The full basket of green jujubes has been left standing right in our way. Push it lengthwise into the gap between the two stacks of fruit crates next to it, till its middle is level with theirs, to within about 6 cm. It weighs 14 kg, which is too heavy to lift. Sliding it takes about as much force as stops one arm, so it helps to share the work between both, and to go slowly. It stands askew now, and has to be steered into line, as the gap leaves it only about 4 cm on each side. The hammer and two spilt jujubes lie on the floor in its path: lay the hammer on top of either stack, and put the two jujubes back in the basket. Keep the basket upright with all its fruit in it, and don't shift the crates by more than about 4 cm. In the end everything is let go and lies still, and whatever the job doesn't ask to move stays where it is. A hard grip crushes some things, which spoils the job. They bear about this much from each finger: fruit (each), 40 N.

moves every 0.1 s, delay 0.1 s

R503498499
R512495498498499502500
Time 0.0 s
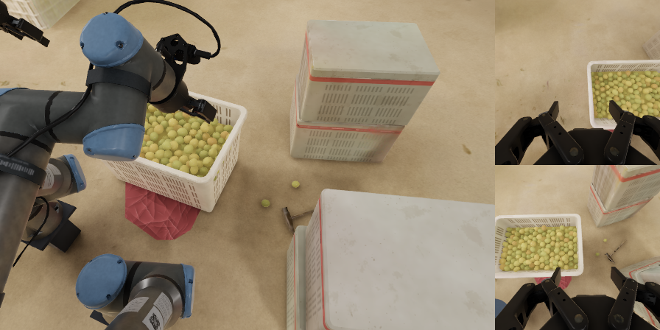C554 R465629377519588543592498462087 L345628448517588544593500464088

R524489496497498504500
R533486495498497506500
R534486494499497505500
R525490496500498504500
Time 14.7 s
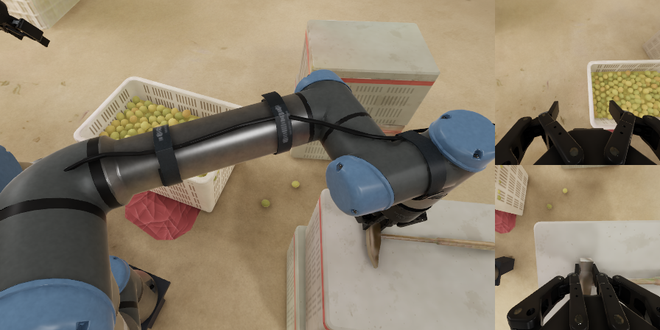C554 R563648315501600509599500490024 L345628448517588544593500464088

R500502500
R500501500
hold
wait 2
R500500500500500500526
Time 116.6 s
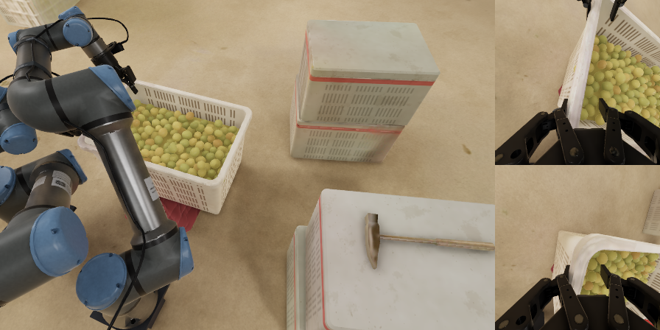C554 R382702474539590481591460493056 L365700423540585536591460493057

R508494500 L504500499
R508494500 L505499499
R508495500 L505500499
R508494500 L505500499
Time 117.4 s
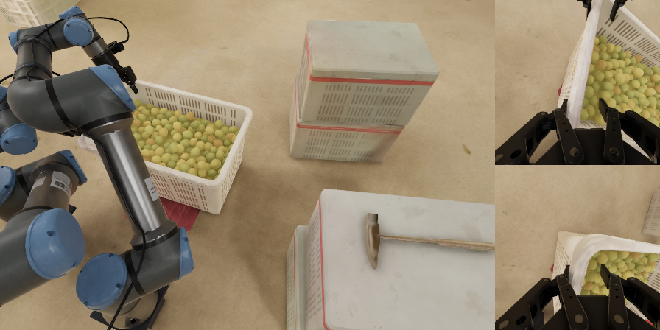C554 R383701474539590481591460493057 L365699423539585536592460493057

R508495500 L505500499
R508495500 L505500499
R508495500 L505500499
R508495500 L505500499
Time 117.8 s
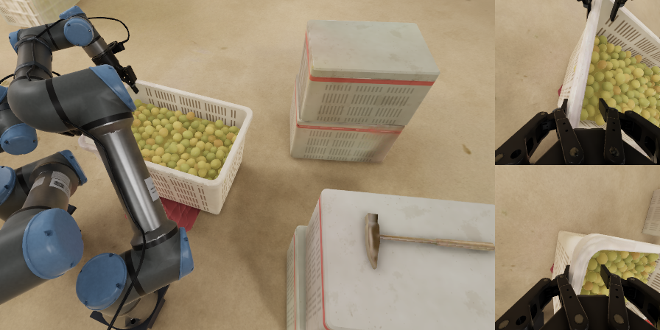C554 R383701474539590481591460493056 L366699423539585536592460493057

R508496500 L505500499
R500500500 L500500500500500500500
R500500500500500500500 L500500500500500500500
L498499499
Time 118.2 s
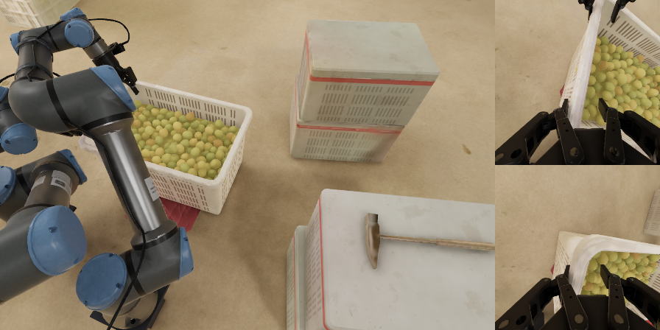C554 R383703474539590480591459493056 L364700423538585536592461494056

R494499500 L498499500
R495499500 L496500500
R496499500
hold
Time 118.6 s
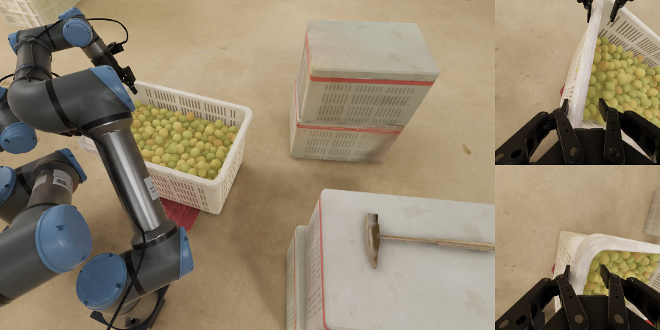C554 R382703474539590480591460494056 L363700423539585536592461494056

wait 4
L502501500500500499500
R501499500 L503503500500501498500
R502498500 L504504499
R502498500 L503505499
R503497500 L503503499
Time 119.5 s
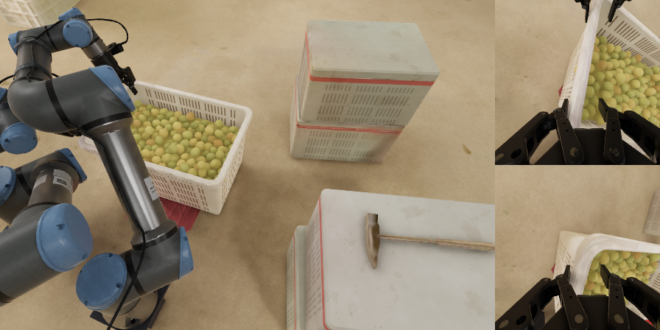C554 R382703474539590480591459494056 L364700423540584536591460493056

R504497500 L502502500
R505497500 L502501499
R505497500 L502501499
R505498500 L502501499
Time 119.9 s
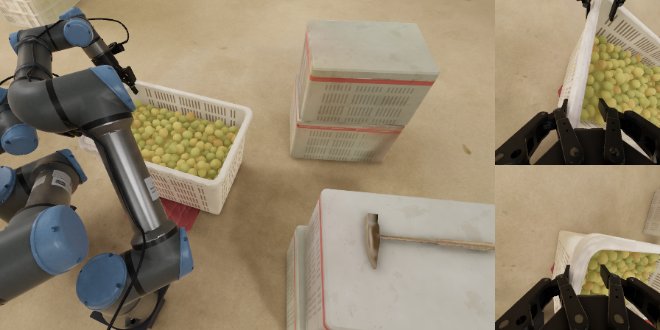C554 R382702474539590480591460494056 L365701423540584536591460493056

R506497500 L503501499
R506497500 L503500499
R506496500 L503500499
R507496500 L503499499
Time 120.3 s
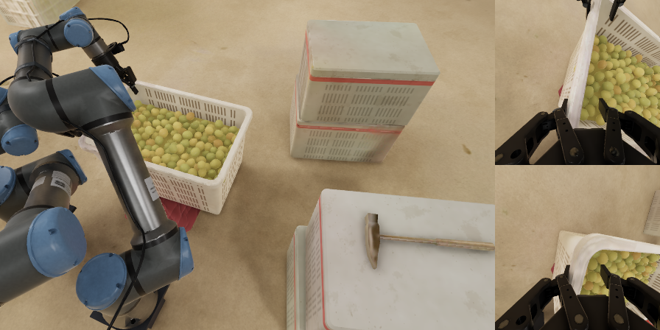C554 R382702474538590481591460494056 L365701423539585536592460493057

R507495500 L504499499
R507494500 L504498499
R508494500 L504498499
R508494500 L504498499
R508494500 L505497499
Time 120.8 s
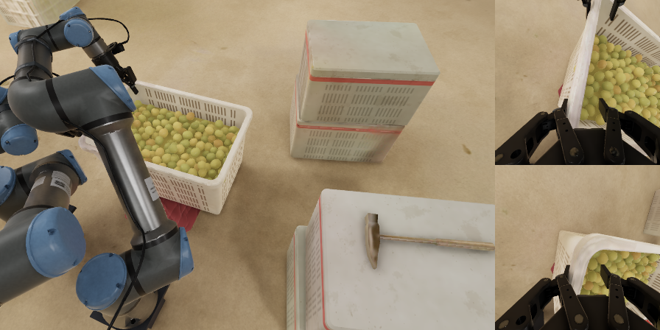C554 R383702474538590480591460494056 L365700423539585536591460493057

R508494500 L504498499
R508493500 L505497499
R508494501 L504498500
R508494500 L504498499
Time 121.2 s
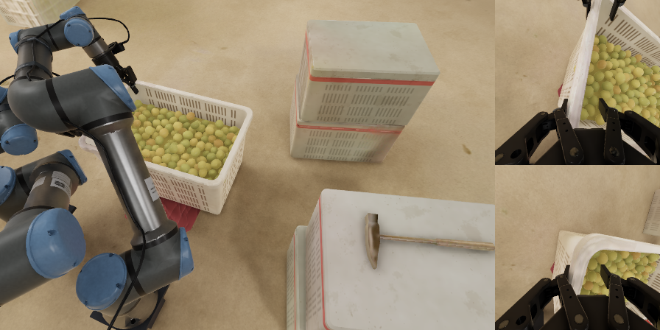C554 R383702474538590480591460494056 L366700422540585536591460493057

R507495501 L503499500
R507495500 L504499499
R507495501 L504499500
R508495501 L504499500
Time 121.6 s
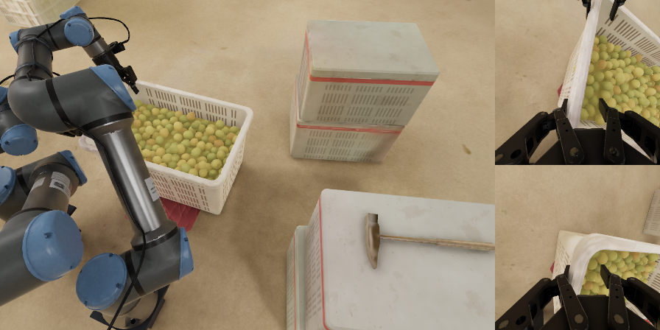C554 R383701474538590480591460494056 L366700422539585536592460493057

R508496501 L504499500
R508496500 L504499500
R508496501 L504500500
R508495500 L505499499
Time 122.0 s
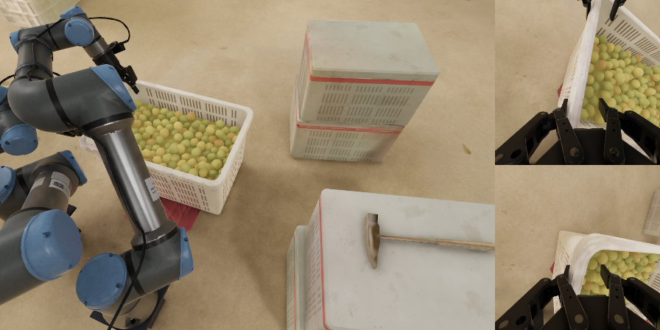C554 R383701474538590480592460494056 L366700422540585536591460493057

R508496500 L504500500
R507496500 L504500499
R508496500 L504500500
R508495500 L504499499
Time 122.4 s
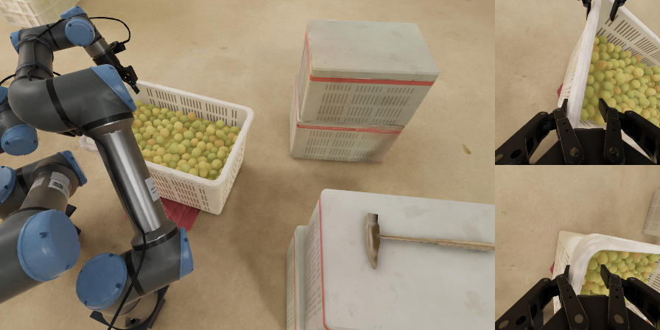C554 R384701474538590481592460494056 L366700423540585536591460493057

R508496500 L504500499
R508496500 L504499499
R508496500 L504500499
R508496500 L505500499
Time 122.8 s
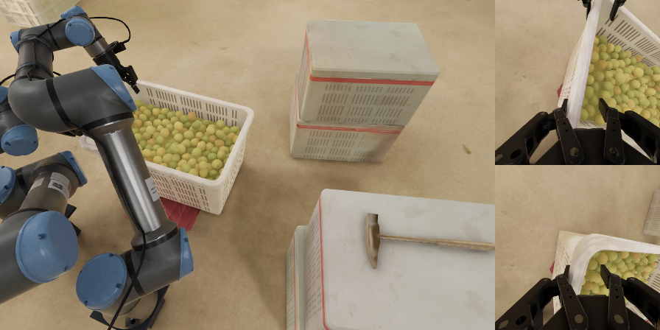C554 R384701474538590481592460494056 L367700423539585536592460493057

R508496500 L504500500
R508496500 L505499499
R508496500 L504500500
R508495500 L505499499
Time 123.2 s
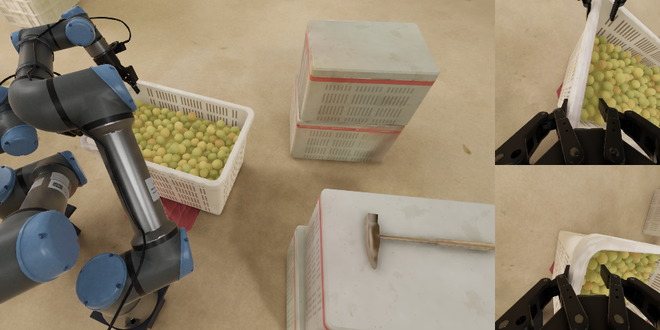C554 R384701474538590480591460494056 L367700423540585536591460493057

R500500500 L500500500500500500500
R500500500 L500500500
L496499499
L497499500
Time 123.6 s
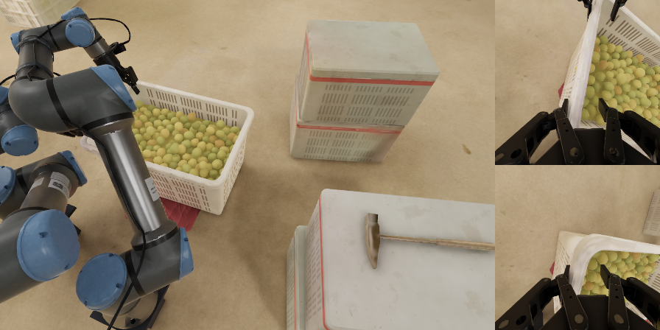C554 R384702474539590480591460494056 L366700423539585536592461493056

L496500500
hold
hold
hold
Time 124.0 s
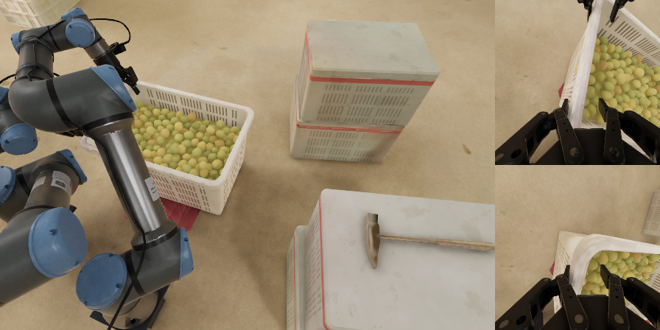C554 R384702474539590480591460493056 L365700423539585536592460493056

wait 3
L501501500
R500499500499500500500 L502503500500499499500
L503504499
R499499500 L504504499
R501499500 L503502499
R502499500 L503501499
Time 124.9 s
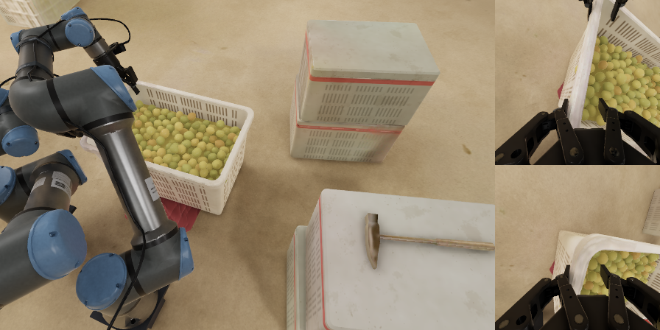C554 R384702474539590480591459494056 L366701422540584536591460494056

R503498500
R504498500 L502499500
R505497500 L502499500
R506497500 L503499500
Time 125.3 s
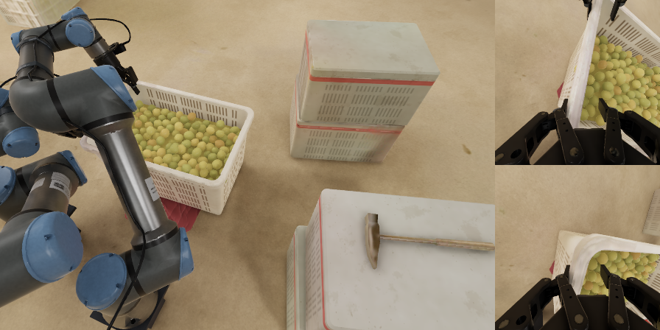C554 R384702474539590480591460494056 L366701422540584536591460494057

R506496499 L503499499
R506496499 L503498499
R507495499 L503498499
R507495500 L503497500
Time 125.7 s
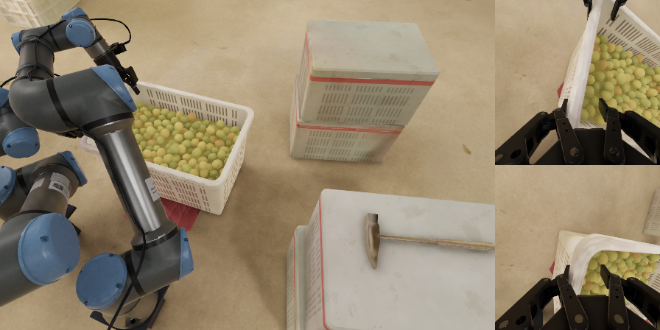C554 R384702474538590480591460494056 L367701422539585536592460494057

R507494500 L503497500
R508494500 L504496500
R508494500 L504496500
R508493500 L504496500
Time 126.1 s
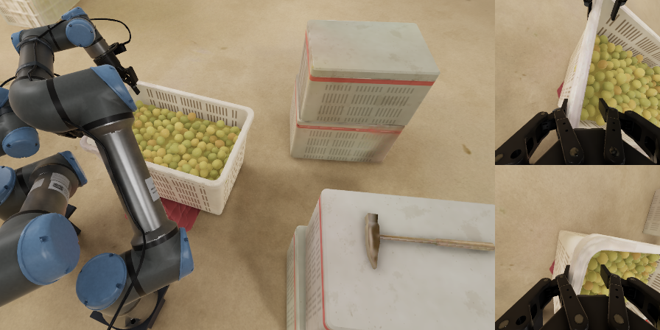C554 R384702474538590480591460494056 L367701422539585536592460494057

R508493500 L504496500
R508493500 L504495500
R508494500 L504496500
R508494500 L504497500
